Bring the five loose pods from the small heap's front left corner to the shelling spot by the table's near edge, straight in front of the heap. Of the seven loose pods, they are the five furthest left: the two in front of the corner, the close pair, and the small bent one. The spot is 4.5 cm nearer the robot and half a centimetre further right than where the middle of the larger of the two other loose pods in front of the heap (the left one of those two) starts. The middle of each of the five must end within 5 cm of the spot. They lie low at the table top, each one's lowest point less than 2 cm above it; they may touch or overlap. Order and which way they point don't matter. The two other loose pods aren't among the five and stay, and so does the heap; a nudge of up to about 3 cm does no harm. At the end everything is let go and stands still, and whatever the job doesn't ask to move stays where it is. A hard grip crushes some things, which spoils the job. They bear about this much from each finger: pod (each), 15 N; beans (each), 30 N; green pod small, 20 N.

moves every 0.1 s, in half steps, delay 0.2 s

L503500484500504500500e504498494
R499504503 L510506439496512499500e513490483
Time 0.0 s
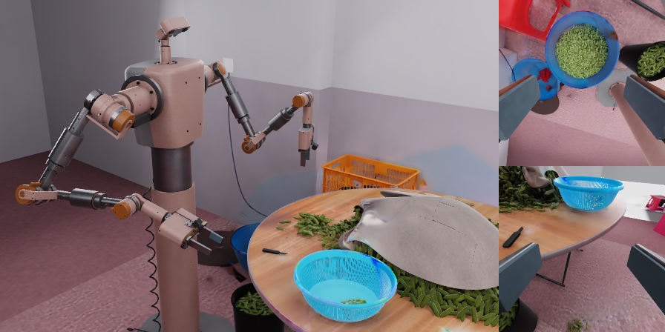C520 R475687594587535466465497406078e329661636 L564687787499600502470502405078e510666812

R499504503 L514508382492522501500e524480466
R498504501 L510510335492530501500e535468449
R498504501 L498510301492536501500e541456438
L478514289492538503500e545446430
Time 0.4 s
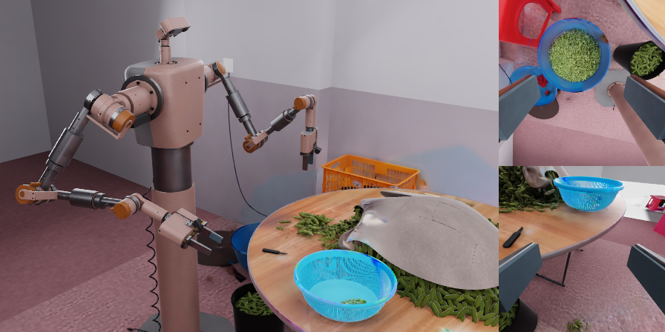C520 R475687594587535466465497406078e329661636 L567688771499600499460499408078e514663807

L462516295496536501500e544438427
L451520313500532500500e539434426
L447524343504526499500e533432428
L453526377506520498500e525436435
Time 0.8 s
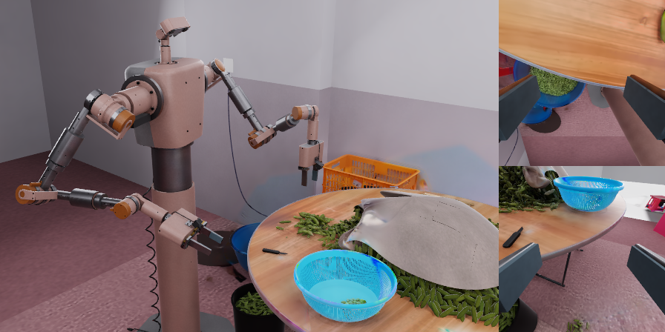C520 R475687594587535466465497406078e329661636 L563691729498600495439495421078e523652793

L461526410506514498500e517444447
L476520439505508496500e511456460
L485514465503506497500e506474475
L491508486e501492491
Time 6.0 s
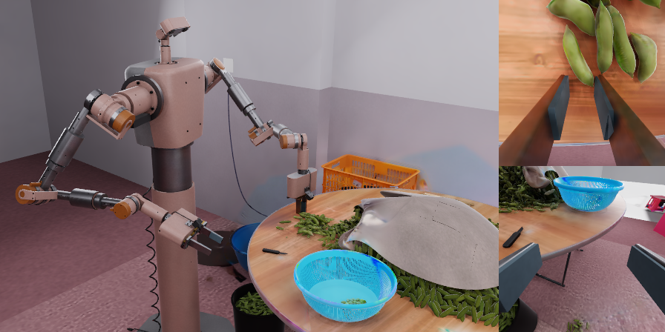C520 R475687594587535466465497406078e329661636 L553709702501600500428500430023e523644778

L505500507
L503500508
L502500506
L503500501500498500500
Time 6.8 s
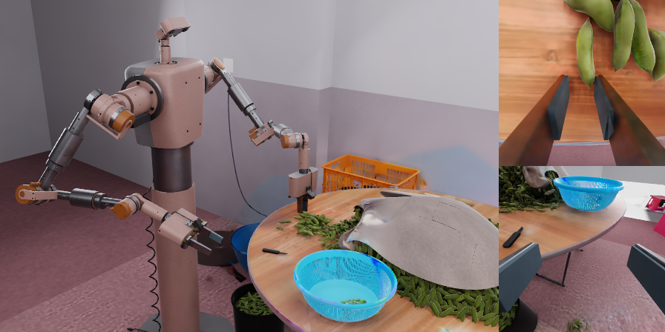C520 R475687594587535466465497406078e329661636 L554710704501600500429500429023e524644780

L504498494
L504500494500496500500
L502500495500494500500
L503498497
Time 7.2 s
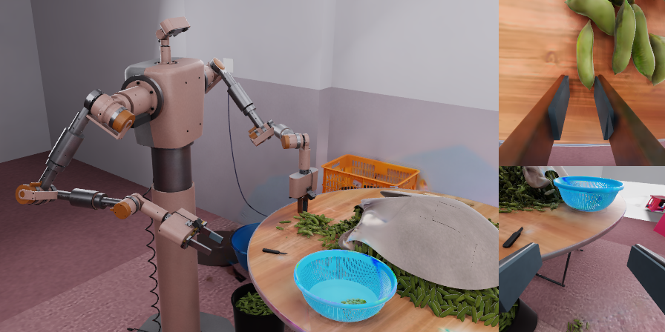C520 R475687594587535466465497406078e329661636 L555710704500600500432500427022e524644779

L505498496500496500500
L505498496500494500500
L502498495
L501500496
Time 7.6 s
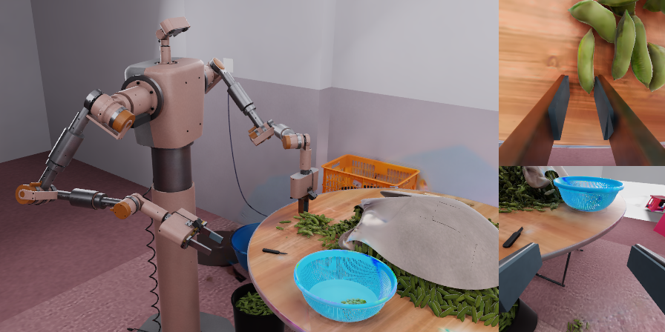C520 R475687594587535466465497406078e329661636 L555710703500600501434500425022e524643778

hold
hold
hold
hold
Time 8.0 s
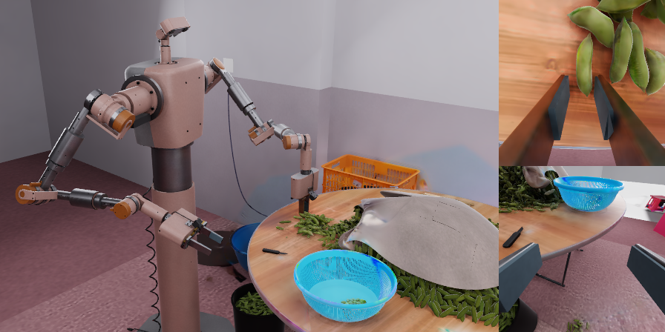C520 R475687594587535466465497406078e329661636 L556710703500600501435500424022e523643777

L502498499
L502496499
L500496500500498500488
L500498500500498500488
L500500500500500500495
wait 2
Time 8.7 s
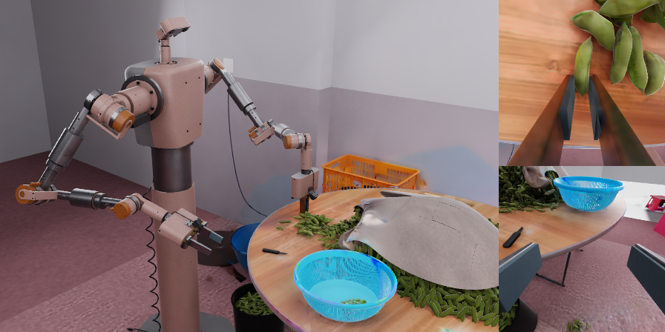C520 R475687594587535466465497406078e329661636 L556709702500600500436500423012e524643777

hold
L499488503
L495476504
L492472503
L492474503
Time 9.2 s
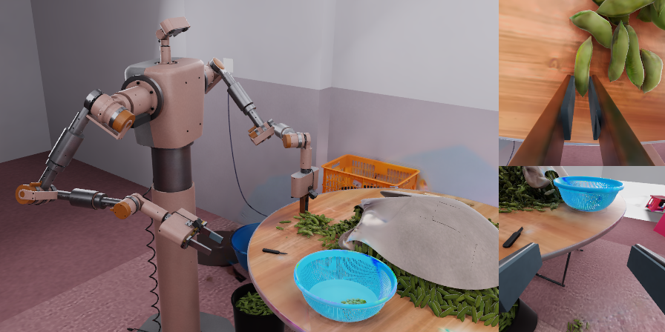C520 R475687594587535466465497406078e329661636 L555708703500600501436501423012e524642777

L495476504
L499486503
hold
hold
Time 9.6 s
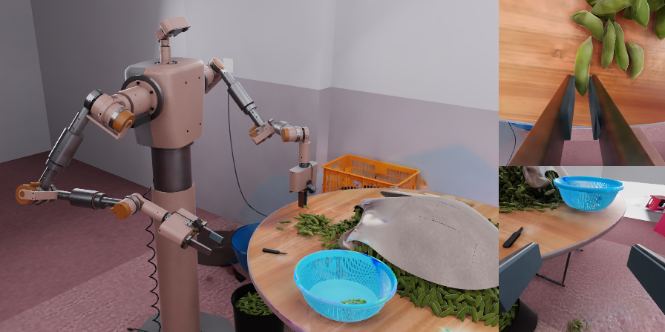C520 R475687594587535466465497406078e329661636 L554703703500600500436501423012e524642778

hold
L485504495500498500500e494504496
L451510477500492500500e479514484
L410514458500486500500e464524471
L381516448501484502500e450530461
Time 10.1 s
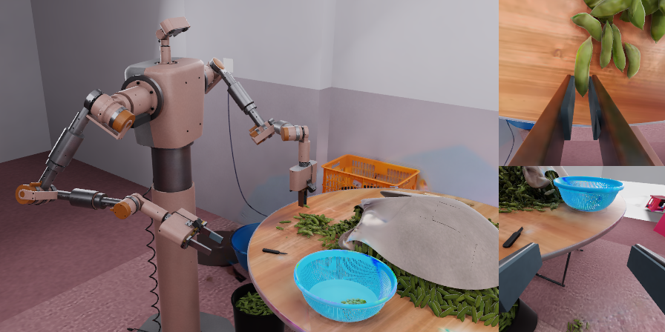C520 R475687594587535466465497406078e329661636 L553702702501600500438501422012e524643777

L375512448500486500500e447528460
L390506455500488500500e454522466
L425502470498494501500e467514478
L469498486e486508490
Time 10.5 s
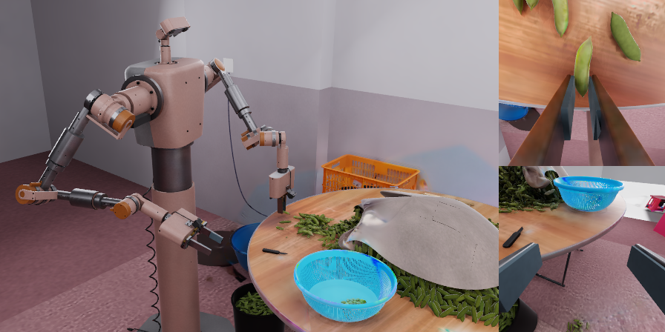C520 R475687594587535466465497406078e329661636 L530705693501600501449501414012e515648771

L495500498
hold
hold
hold
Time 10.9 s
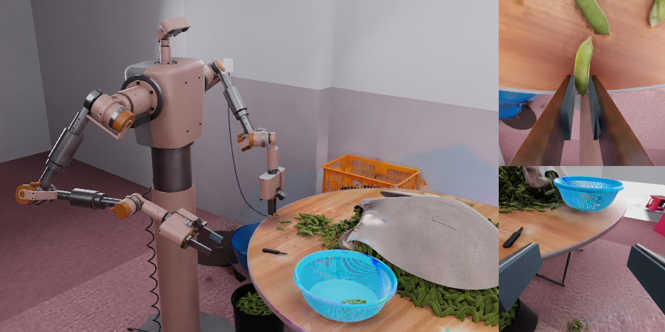C520 R475687594587535466465497406078e329661636 L523705689501600499450500413012e512649769

L498510501
L498520501
L499520503
L501514502
L500510500
L500506500500500500507
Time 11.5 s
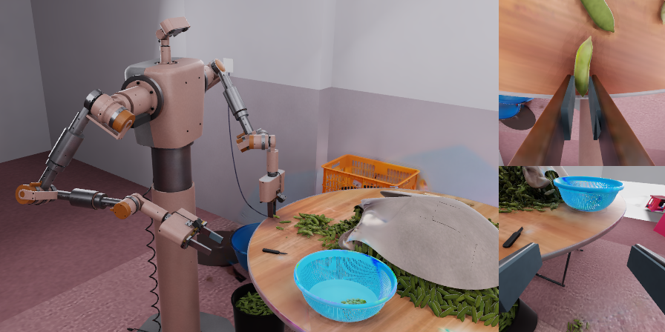C520 R475687594587535466465497406078e329661636 L523708690500600499450500413012e511650769

L500504500500500500507
L500490500e492504495
L500476500e495498493
L499472498
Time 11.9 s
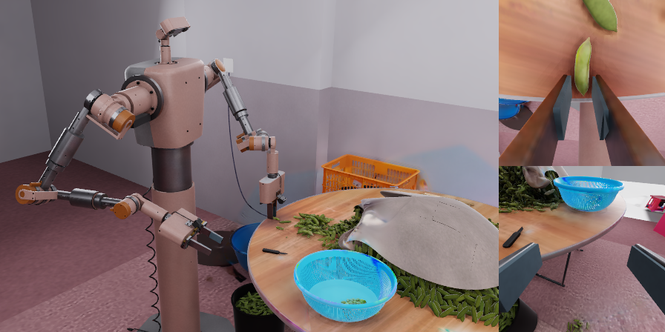C520 R475687594587535466465497406078e329661636 L523709690501600500450500413018e511651769

L499480498
L500478500500500500518
L500474500500500500518
L501474497
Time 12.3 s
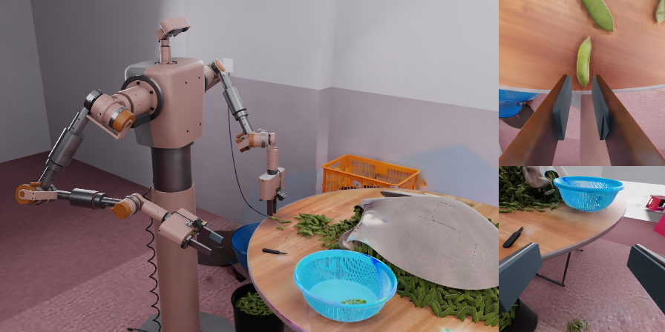C520 R475687594587535466465497406078e329661636 L523705690500600500450500413025e511650768

L500486500
L500496500
hold
hold
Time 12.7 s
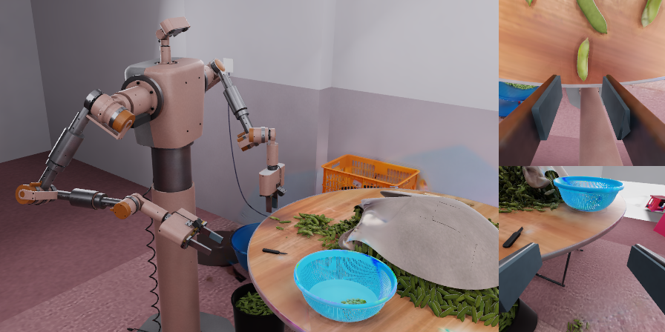C520 R475687594587535466465497406078e329661636 L523701690500600500450500413036e512648768

hold
L525506499502488499500e515486501
L583514500502464499500e544456503
L630514506500444500500e565434508
L616504509500452500500e552442509
L560498508499478498500e525470504
